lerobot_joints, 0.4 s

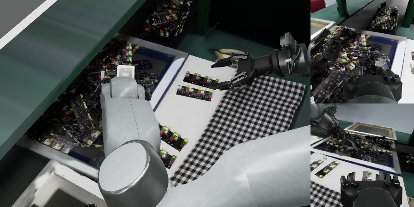R joints 71 -66 -153 127 7 -17 3, 355 -187 105, 84 20 -50, 31 -94 14, 71. L joints 2 -67 65 -67 -56 15 10, 570 -100 43, 36 -67 -64, -89 -45 -2, 38. Camera 149 550 889, 30 -56 -77, -88 -47 0
{"right_j1.pos": 71.2, "right_j2.pos": -66.0, "right_j3.pos": -153.4, "right_j4.pos": 127.1, "right_j5.pos": 7.0, "right_j6.pos": -17.5, "right_j7.pos": 2.7, "right_grip.pos": 80, "left_j1.pos": 1.9, "left_j2.pos": -66.7, "left_j3.pos": 64.7, "left_j4.pos": -67.5, "left_j5.pos": -56.0, "left_j6.pos": 15.2, "left_j7.pos": 9.8, "left_grip.pos": 43}

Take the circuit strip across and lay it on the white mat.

{"right_j1.pos": 62.7, "right_j2.pos": -64.3, "right_j3.pos": -151.8, "right_j4.pos": 124.5, "right_j5.pos": -3.7, "right_j6.pos": -0.6, "right_j7.pos": 1.3, "right_grip.pos": 80, "left_j1.pos": 0.7, "left_j2.pos": -61.6, "left_j3.pos": 62.4, "left_j4.pos": -79.2, "left_j5.pos": -59.4, "left_j6.pos": 22.3, "left_j7.pos": 7.9, "left_grip.pos": 0}
